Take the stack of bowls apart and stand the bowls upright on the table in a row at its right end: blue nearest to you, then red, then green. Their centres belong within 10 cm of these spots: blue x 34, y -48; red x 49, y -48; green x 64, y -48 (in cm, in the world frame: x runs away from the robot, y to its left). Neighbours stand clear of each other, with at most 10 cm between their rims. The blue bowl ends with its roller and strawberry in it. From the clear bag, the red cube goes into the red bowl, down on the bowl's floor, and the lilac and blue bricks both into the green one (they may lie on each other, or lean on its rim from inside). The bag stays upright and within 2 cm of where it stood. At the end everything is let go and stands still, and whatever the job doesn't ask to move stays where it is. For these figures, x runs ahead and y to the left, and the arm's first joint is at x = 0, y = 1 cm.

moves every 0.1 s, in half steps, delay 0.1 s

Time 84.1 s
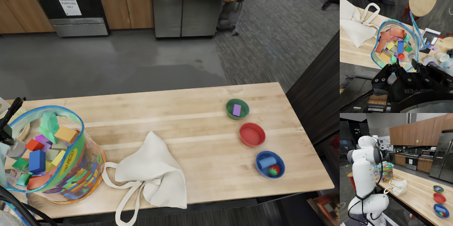C557 R386616299494599513406499466048e484571220

R504506507
R500504506
hold
R497500503
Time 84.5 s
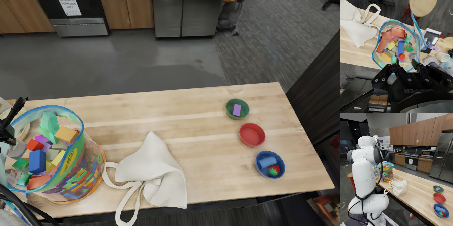C557 R387617300495599513406499466048e484571220

R497500503
R497500503
R497500503
R497500503
R497500503
R497500503
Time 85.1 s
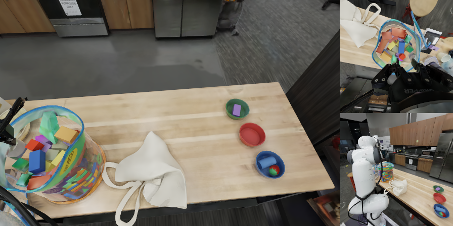C557 R387617300495599514406500466048e484571219

R497500503
R497500503
R497500503
R497500503
R497500503
R497500503
R497500503
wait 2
R497528503500500500510
R497556503500500500510
R499584501500500500508
R503600497
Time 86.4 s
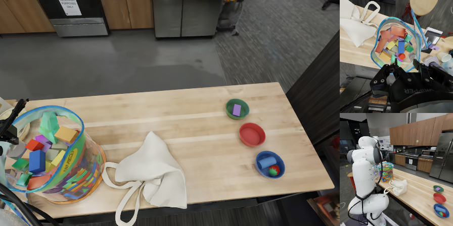C557 R385624301495599514406500466059e484571220

R506604494
R510574493
R511572492
R513568490
